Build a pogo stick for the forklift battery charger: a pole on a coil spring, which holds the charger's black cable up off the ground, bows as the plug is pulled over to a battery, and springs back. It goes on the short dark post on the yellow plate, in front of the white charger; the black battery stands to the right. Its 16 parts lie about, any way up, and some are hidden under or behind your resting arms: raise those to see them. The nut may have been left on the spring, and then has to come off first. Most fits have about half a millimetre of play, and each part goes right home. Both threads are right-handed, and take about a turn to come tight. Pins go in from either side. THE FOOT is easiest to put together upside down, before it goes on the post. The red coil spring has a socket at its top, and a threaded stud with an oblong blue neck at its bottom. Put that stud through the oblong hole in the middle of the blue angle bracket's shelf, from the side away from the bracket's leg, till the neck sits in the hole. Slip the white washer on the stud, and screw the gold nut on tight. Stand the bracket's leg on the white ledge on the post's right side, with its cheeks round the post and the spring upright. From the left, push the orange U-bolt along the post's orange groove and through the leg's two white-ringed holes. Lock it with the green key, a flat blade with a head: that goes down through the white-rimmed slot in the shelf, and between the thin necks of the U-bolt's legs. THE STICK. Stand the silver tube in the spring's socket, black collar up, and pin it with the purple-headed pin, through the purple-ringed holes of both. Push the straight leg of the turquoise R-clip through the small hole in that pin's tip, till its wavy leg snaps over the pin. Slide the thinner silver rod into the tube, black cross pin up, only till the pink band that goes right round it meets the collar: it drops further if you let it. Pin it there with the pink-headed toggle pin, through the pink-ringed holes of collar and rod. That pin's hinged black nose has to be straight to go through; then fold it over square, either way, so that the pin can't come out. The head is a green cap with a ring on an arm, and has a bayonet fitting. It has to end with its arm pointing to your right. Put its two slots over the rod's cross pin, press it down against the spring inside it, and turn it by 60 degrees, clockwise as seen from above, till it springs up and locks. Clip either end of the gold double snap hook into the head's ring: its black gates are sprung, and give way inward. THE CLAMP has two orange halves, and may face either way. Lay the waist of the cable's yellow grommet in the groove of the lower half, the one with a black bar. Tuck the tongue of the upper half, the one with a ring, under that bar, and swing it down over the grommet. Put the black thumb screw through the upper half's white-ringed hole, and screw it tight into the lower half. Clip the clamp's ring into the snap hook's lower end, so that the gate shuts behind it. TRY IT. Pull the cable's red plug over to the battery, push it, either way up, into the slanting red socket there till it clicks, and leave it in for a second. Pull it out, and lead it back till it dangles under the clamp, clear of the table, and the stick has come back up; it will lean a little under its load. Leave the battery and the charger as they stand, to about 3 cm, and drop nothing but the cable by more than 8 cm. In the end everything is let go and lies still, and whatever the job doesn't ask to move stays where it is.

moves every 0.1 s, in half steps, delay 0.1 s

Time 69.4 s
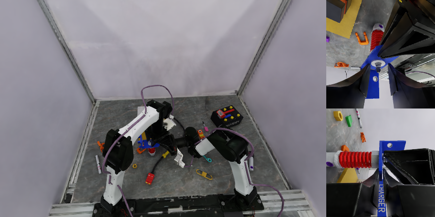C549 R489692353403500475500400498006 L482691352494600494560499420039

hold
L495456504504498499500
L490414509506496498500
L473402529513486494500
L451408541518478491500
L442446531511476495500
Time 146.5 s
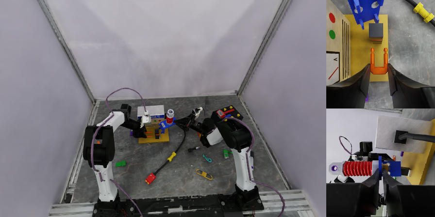C549 R517692391415490551496599513006 L474706376577564503507497400038

R501552496473494491495
R501550496473494491495
R501544498475496493495
R501536498479496493495
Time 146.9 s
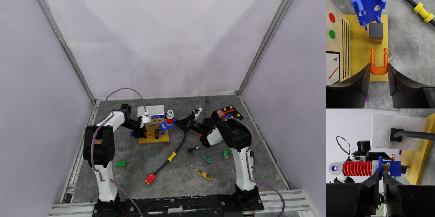C549 R517694391414493550497599510006 L474706376577564503507497400038

R499526498482498495495
R499518498487498498495
R500510500491500498495
hold
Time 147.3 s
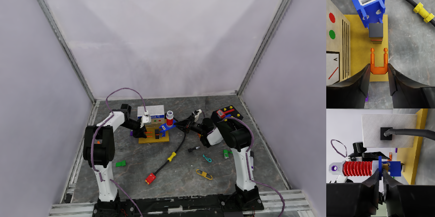C549 R518699391413500550500600501006 L474706376577564503507497400038

hold
R500494500
R500494500
R500494500
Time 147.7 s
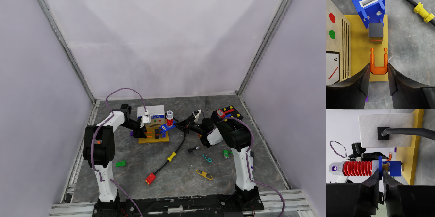C549 R518700391413501550500600499006 L474706376577564503507497400038

R500494500
R500494500
R500494500
R500494500
R499494498
R501498502
R501500504502502501495
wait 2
R494502502
R490504501
R485504500
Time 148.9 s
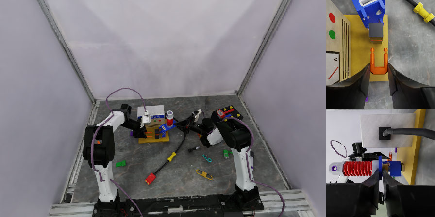C549 R518699391413500550500600500006 L474706376577564503507497400038

R479506500
R478506502
R473506501
R470506498
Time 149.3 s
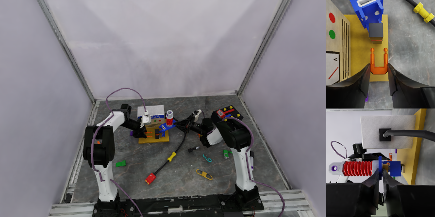C549 R517699391414500551500600500006 L474706376577564503507497400038

R472508498
R477510492500496500495
R481512485500492500495
R484512482500488500495
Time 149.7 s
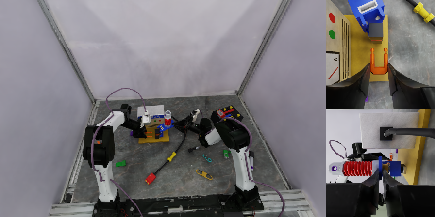C549 R515699391413499550500600501006 L474706376577564503507497400038

R485508477500484500495
R486504473500482500495
R485504469500480500495
R483504463500476500495
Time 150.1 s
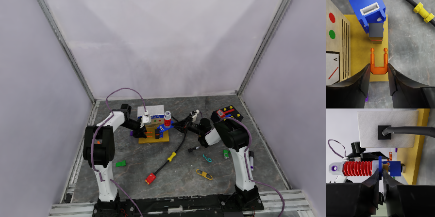C549 R514700390413499549500600500006 L474706376577564503507497400038

R481506457500472500495
R482506453500466500495
R483506447499464498495
R481508441499460498495
R482510437498460499495
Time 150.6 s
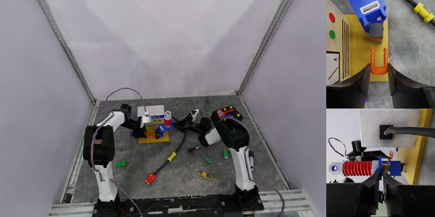C549 R514699390411498546499600502006 L474706376577564503507497400038

R479512435498458499495
R478512431495456497495
R478514429495454497495
R475514428495454497495
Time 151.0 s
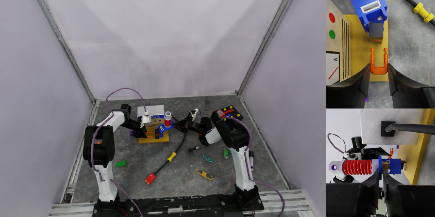C549 R515698389409498542499600503006 L474706376577564503507497400038

R476516430493456498495
R477518436493462496495
R480520439491464496495
R481522441491468496495
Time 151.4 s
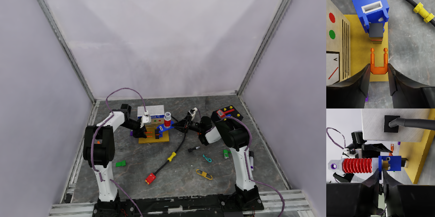C549 R514698388407497536498600505006 L474706376577564503507497400038

R481522443491468496495
R482522445491470496495
R482522445491470496495
R483522447491472496495
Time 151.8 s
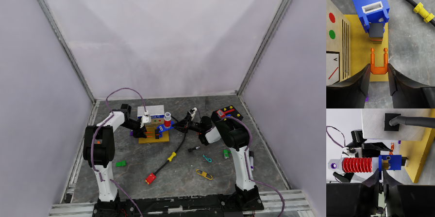C549 R514697387406497535498600505006 L474706376577564503507497400038

R483520449491472496495
R484520451491474496495
R484520453491474496495
R484520453491476496495
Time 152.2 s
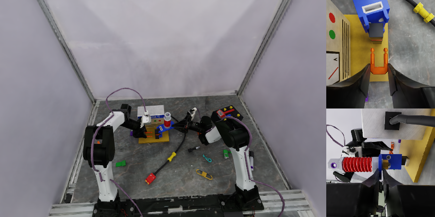C549 R514697387406497534498600505006 L474706376577564503507497400038

R484522453491476496495
R484522453491476496495
R484522453491476496495
R484520453491476496495
R484522453491476496495
R485520454491476496495
R484522453491476496495
R500500500500500500495
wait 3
R499506496498500501495
R501508496496502501495
R503512495494504502495
R503516495492506502495
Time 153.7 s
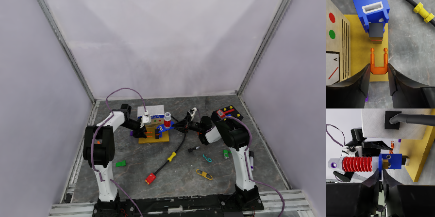C549 R514697386406497533498600505006 L474706376577564503507497400038

R505520494490508503495
R507522494490510503495
R505522494492510502495
R505518494494508500495
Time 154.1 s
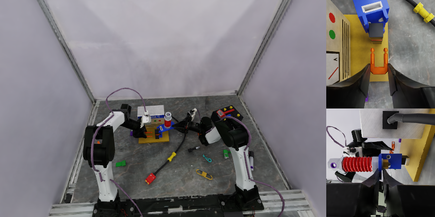C549 R514698386406496535497600502006 L474706376577564503507497400038

R503516495496506499495
R503514495498506499495
R500516494498508499495
R497516490498510499495
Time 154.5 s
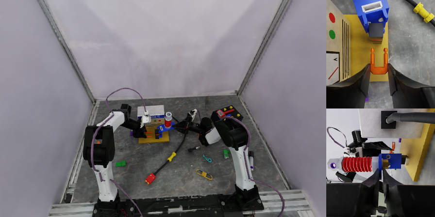C549 R514699386407496535496600501006 L474706376577564503507497400038

R493516492498510499495
R491516490498508499495
R487514489497508497495
R484514488499508496495
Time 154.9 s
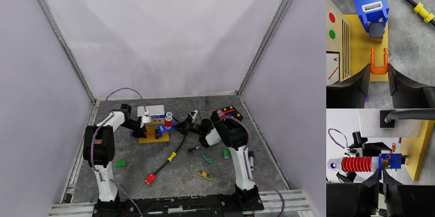C549 R515699386407495538495600500006 L474706376577564503507497400038

R485514490499508496495
R485514490499506496495
R483514492499504496495
R483514492499504496495
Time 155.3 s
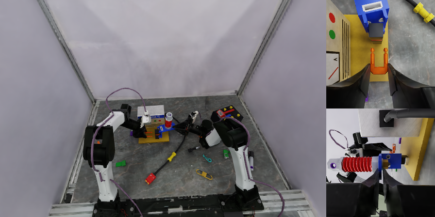C549 R515699385408495539495600500006 L474706376577564503507497400038

R483512492499504496495
R483512492499504496495
R483514492499504496495
R483514492499504496495
R483514492
R483512492499504496495
R483512492501504496495
R483514492499504496495
R483514492499504496495
R483518492499504496495
R483520492
R483524492
R483528492
R483528492501504496495
R483528492500504494495
R481528491500504492495
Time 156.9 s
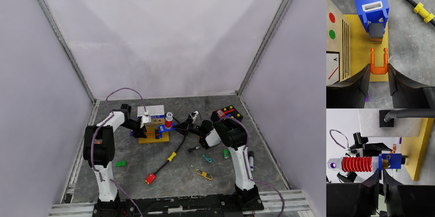C549 R515699385408494540494600500006 L474706376577564503507497400038

R478528490500504492495
R476526488499506490495
R473528487499506490495
R471528486499508488495
R469528486499508488495
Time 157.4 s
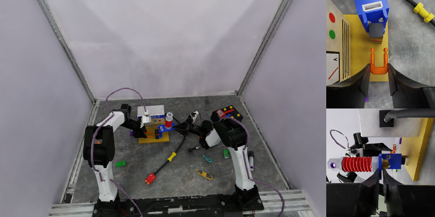C549 R515699385409494540494600500006 L474706376577564503507497400038

R469528486499506488495
R469528486499504488495
R469528486499504488495
R469528486499504488495
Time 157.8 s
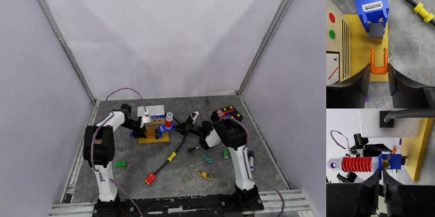C549 R515699385409494542493600501006 L474706376577564503507497400038

R469528486499504488495
R469528486498504486495
R469528486498504486495
R469528486499504488495
R469528486499504488495
R469528486499504488495
R468528484499504488495
R468528484498504486495
R469528486498502486495
R500500500500500500495
hold
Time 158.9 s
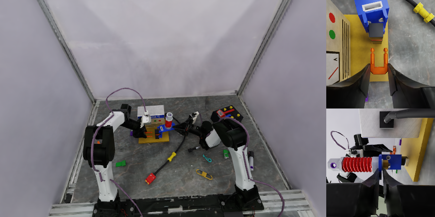C549 R515699385410494542493600501006 L474706376577564503507497400038

hold
hold
R498500499502500499505
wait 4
R498500492502496499500
R496500487501492498500
R496500480501488498500
R497500476501486498500
R496500470501482498500
R496500464503478495500
R495500460503474495500
R494500456503472495500
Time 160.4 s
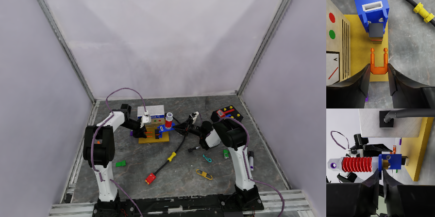C549 R515699385409494541493600500006 L474706376577564503507497400038

R494500458503472495500
R495498462503476495500
R497494476503482495500
R505490490503490497500
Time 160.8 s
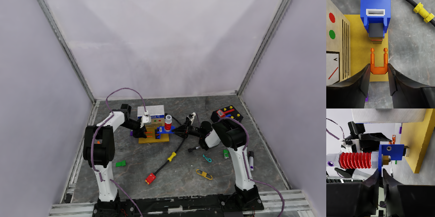C549 R513701379405495530495600500006 L474706376577564503507497400038

R505490490501490498500
R505488490501488498500
R507486494501492498500
R507486494501492498500
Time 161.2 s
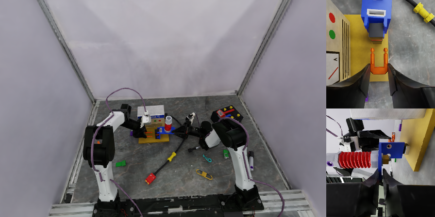C549 R513701378404496527496600500006 L474706376577564503507497400038

R506486500501494498500
R506486505501496498500
R505486509501498498500
R506486513501502498500
R506486513
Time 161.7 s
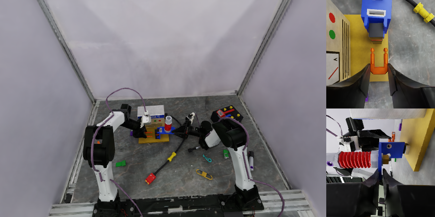C549 R513701378404496526496600500006 L474706376577564503507497400038

R506486513
R506486513
R506486513
R506486513
R505488511
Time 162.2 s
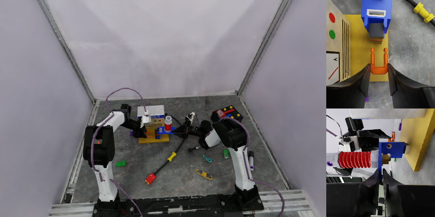C549 R513701378403497526497600500006 L474706376577564503507497400038

R505488511
R507490510
R507490510
R507490508
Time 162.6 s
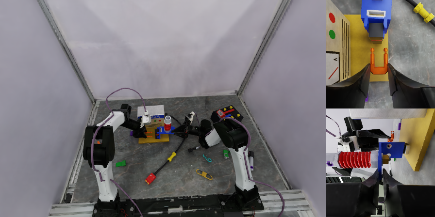C549 R513701378403498525498600500006 L474706376577564503507497400038

R505490509
R504492507
R502492506
R502492506
R502492506
R502492506
R502492506
R502492506
R501492504
R501492504
R501492504
R501492504
R500494506502498501490
R496496507502496499494
R494496508502492499495
R492498509501490498495
R490500509501490498495
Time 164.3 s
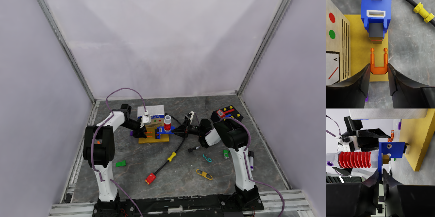C549 R513700378403499523498600499006 L474706376577564503507497400038

R488502508501490498495
R489506505501492498495
R488512501502494499495
R489520499
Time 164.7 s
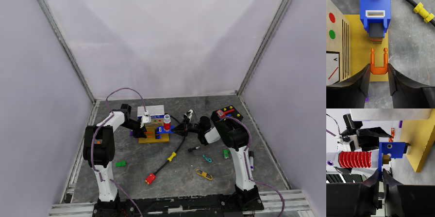C549 R512699379402499519499600499006 L474706376577564503507497400038

R487522499
R488526501
R487530499
R489532499
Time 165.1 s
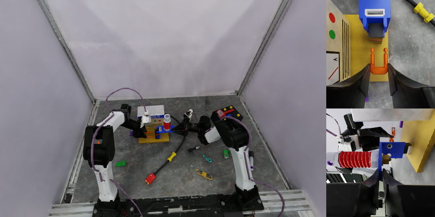C549 R512699380402499518499600499006 L474706376577564503507497400038

R489532499
R487530498503500495495
R485528498503500495495
R483526499502500493495
R482524497502500491495
R480522497503500489495
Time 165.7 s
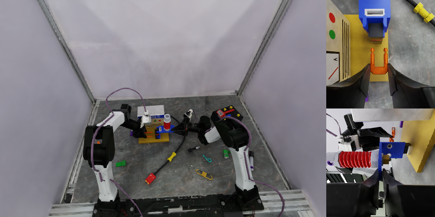C549 R512699380402499518499600499006 L474706376577564503507497400038

R479520498503500489495
R480520497503500489495
R480520495504500491495
R480520495504500493495
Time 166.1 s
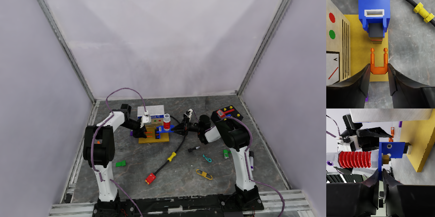C549 R512699380402501518500600498006 L474706376577564503507497400038

R480520495504500493495
R480520495504500493495
R482522495504500493495
R480522495504500493495
R482520497505500494495
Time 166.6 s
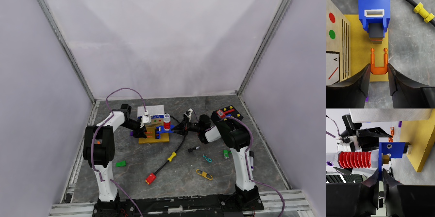C549 R512699380402501518501600498006 L474706376577564503507497400038

R482520497505500494495
R482520497505500494495
R482520497505500494495
R482520497505500494495
R482520497505500494495
R486518494506500498495
R488516493508498500495
R488516493508498500495
R487516491508498500495
R488518493508498500495
R488520493508498500495
R487524491508498500495
R488526493508498500495
R486528494508498500495
R486530494508498500495
R486532494508498500495
R486534494508498500495
R486534494508498500495
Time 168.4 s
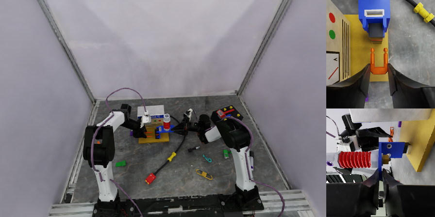C549 R512699380402502518501600498006 L474706376577564503507497400038

R486534494508498500495
R486532494506500500495
R486532494506500500495
R486532494506500500495
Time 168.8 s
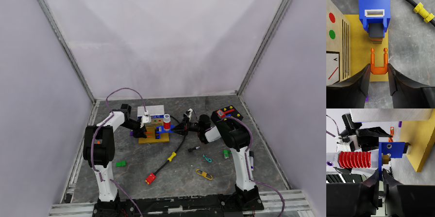C549 R512699380402501518501600499006 L474706376577564503507497400038

R486532494506500498495
R486532494
R486532494
R486532494
R486532494
R486532494
R486532494
R486532494
R488528493508498500495
R490522493513498501495
R491516492515498500495
R493510492517498501495
R493512492517498501495
R491512492517498501495
R491512492517498501495
R491512490517498501495
R491514492517498501495
R491516492517498501495
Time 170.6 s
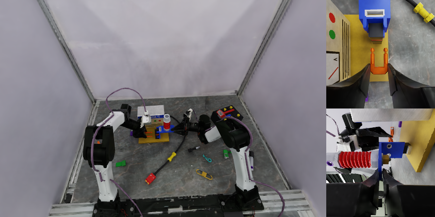C549 R512699380402501518501600499006 L474706376577564503507497400038

R491518492515498502495
R491522492513500501495
R492524494511500501495
R490524495508500500495
